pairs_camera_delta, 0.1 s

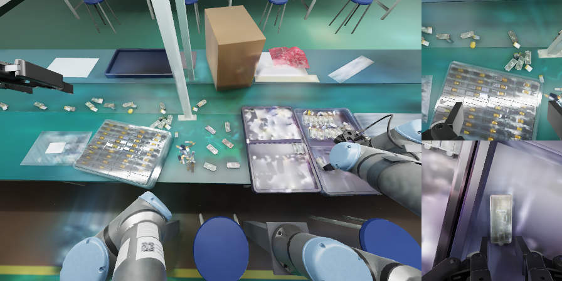R 538 120 617, 0 45 89, 95 -29 14, 31. L -371 -119 321, -2 -3 100, 100 0 2, 88. Camera 640, 0 -45 -89

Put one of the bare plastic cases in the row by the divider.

R: position x=+0 y=+6 z=+10 rotation rx=-0.1 ry=+0.0 rz=+0.1 grip=-1
